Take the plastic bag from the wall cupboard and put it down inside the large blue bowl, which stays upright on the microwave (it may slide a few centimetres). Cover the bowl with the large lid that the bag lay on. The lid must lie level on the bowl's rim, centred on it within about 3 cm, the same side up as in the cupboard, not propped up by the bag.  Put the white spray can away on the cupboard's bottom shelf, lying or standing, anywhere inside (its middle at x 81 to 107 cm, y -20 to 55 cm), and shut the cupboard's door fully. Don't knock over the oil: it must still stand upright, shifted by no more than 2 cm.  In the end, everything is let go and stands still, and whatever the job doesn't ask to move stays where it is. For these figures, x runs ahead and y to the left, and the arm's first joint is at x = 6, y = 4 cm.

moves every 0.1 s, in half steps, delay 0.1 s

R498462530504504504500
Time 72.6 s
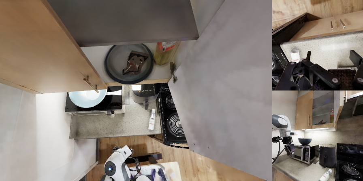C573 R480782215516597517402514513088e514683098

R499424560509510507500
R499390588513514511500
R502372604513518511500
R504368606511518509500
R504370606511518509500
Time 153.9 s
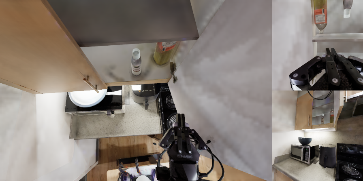C573 R534599260505508600400498505004e522678113

R505458465500494496500
R490484495498492496500
R485498509498492496500
R485500509498492496500
R487498507498494496500
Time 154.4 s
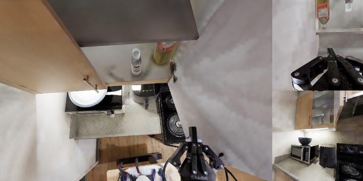C573 R537592253504508600400498504000e523678112

R488496503498496496500
R492496501
R496496500
hold
hold
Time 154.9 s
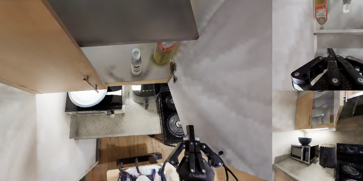C573 R536592253503508600400500503000e524678113

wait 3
R516508473
R530514447498498500500
R542522422
R534524427
R532532419
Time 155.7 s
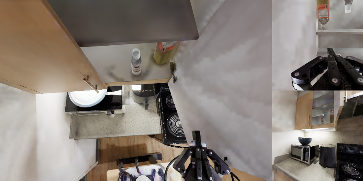C573 R540591248503509600400500503000e524679111

R530540419
R535544415496494500500
R527542430496494500500
R531540429496494500500
R534538429
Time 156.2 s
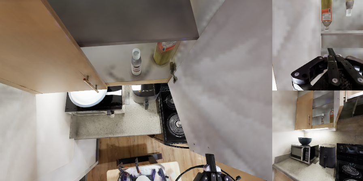C573 R548594234502510599400500502000e527683100

R542538424
R531534439
R538532443498494500500
R546532444498494500500
R558530443496494500500
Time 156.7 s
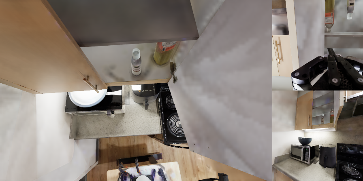C573 R557597222501512599400500501000e531687092

R543526456
R549522462498494500500
R558516467500494500500
R570516470500492500500
R581518482502488502500
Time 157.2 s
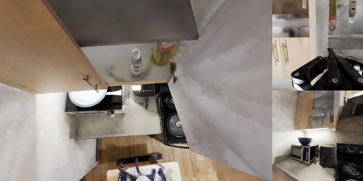C573 R568601215500513599400500500000e535690089

R584520493504484502500
R579520504506484502500
R566522527508478501500
R556524544510476501500
R542522547510476501500
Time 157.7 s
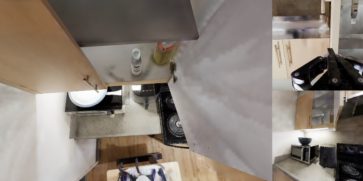C573 R585606217489511599401499489000e546693092

R523518562510476501500
R508512574510476501500
R501504560510482501500
R477498558508484501500
R458492553508488501500
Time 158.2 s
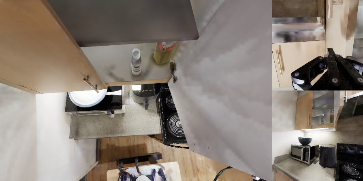C573 R587611228475508596403499475000e556694099

R435488535506490502500
R422490522504492500500
R437492511
R430496500500498500500
R421502492498498502500
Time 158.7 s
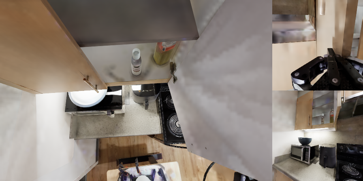C573 R576610233466508594406501466000e558694102

R419506488496498504500
R409512489494498504500
R405514489494496504500
R401516490494494502500
R425516492494496504500
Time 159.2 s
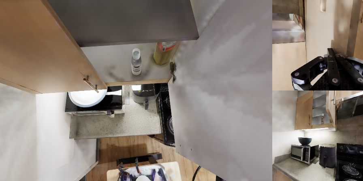C573 R560609232462511592408502462000e555693100

R425516494494496504500
R421518496494496504500
R412518499492494503500
R426518498494496502500
R422518504492496503500
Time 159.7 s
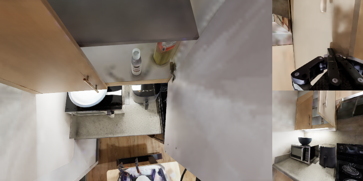C573 R543610232456514589411503455000e553692099

R421516510492496503500
R411516515492494503500
R427514514492496503500
R424514522492496503500
R420512526492496503500
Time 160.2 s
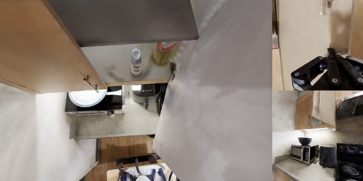C573 R530611234452518586413503451000e551691100

R410512531492494503500
R426510526494496504500
R424508532494496504500
R425504538496498504500
R417500545496498504500
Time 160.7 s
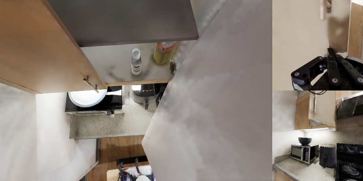C573 R516613238448522582416502446000e549688104

R433496537
R431494546500502506500
R430492552500504506500
R424492558501506508500
R440492549501506508500
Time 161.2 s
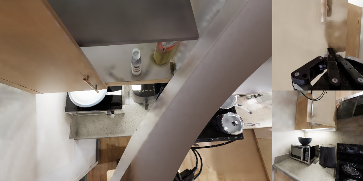C573 R503615245446524580417502444000e546685109

R438492555503508508500
R439492561505510508500
R435492567505512510500
R446492556505512508500
R447492562505512508500
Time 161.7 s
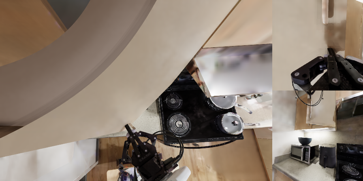C573 R490616256447523582416502446000e540681115

R449492568505514508500
R448490576507516509500
R459492563505514508500
R460492571505516508500
R464492577507516508500
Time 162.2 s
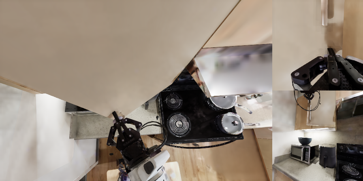C573 R479616266450521584414501448000e533678122

R463490585507518508500
R472492572506516506500
R474492580506516506500
R475492586506518506500
R475490594507518508500
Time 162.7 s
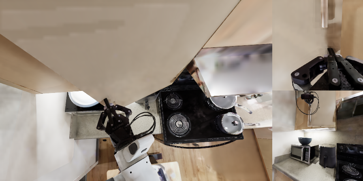C573 R472617277453519586412501452000e527676130

R482490580506516506500
R483490586506516506500
R485490591509516507500
R487488595509516507500
R492488581507514508500
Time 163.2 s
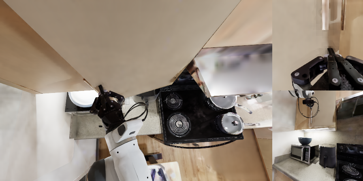C573 R466618290458517589410502457000e518676141

R496486577507512508500
R501484568507510508500
R505482562507510508500
R506484556507510508500
R508484548506510506500
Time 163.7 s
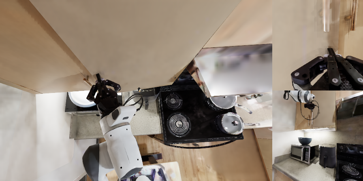C573 R462619302461516591408502460000e511678152

R509486537506508506500
R511486533505508508500
R512486531505506508500
R514488531505506508500
R514490531504506506500
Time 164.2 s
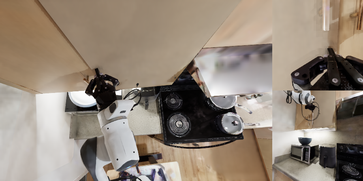C573 R461618306462514591408502462000e508679156

R514492529504506506500
R516492523504506504500
R515492517502506504500
R517492513502504504500
R500500500500500500500
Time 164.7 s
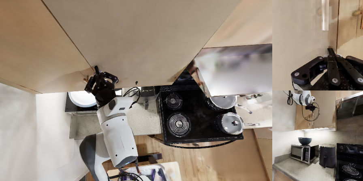C573 R460618309462514592408501462000e507680159

R500500500
hold
hold
R504500500
R506500502
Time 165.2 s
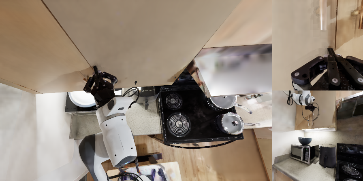C573 R460618309462513591408501461000e507680159

R506500502
R506500502
R506500502
R506500502
R506500502
R504500500
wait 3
R512484473500500500540
R522468448500500500540
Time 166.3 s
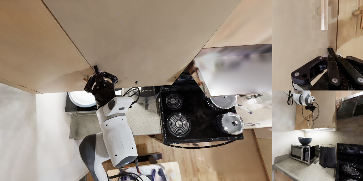C573 R460618309462513592408502462002e507680159

R534446419498500502540
R540436399496500502540
R532456417496498504540
R520480446496498504540
R506506477496498504540
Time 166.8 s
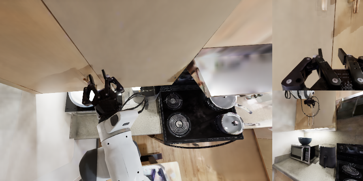C573 R466605295463512592407503462052e511678153

R498522496494500502535
R494524502496500502526
R496518500496500502516
R498510496498500504506
R502502494
